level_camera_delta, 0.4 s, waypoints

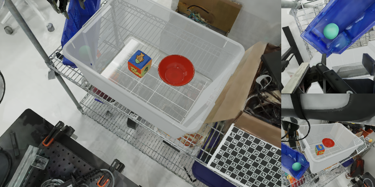R -246 635 627, 4 100 -7, 73 2 69, 68. Camera 903, 0 91 41, 100 0 0

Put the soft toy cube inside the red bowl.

R603465468505501498499
